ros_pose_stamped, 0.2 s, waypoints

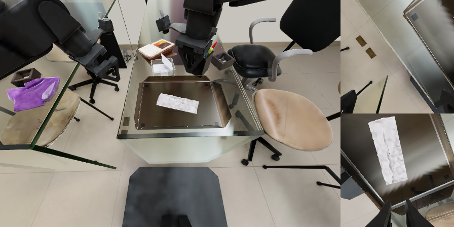R 508 -35 175, -1 4 -100, 87 -49 -3, 16. L 527 233 143, 20 -14 -97, -58 -82 0, 99. Base. Camera 222 24 396, 50 0 -86, 0 -100 0
right_pose: {position: {x: 0.5077, y: -0.0351, z: 0.1745}, orientation: {x: -0.862, y: -0.506, z: -0.003, w: 0.019}}
right_gripper: {position: 0.0164}
left_pose: {position: {x: 0.5270, y: 0.2329, z: 0.1431}, orientation: {x: 0.946, y: -0.300, z: 0.116, w: 0.038}}
left_gripper: {position: 0.0989}
base: {forward: 0.0000, left: 0.0000, turn_left: 0.000}

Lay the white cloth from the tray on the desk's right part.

right_pose: {position: {x: 0.5061, y: -0.0287, z: 0.1446}, orientation: {x: -0.862, y: -0.506, z: -0.003, w: 0.019}}
right_gripper: {position: 0.0445}
left_pose: {position: {x: 0.5274, y: 0.2331, z: 0.1434}, orientation: {x: 0.945, y: -0.304, z: 0.116, w: 0.042}}
base: {forward: 0.0000, left: 0.0000, turn_left: -0.001}
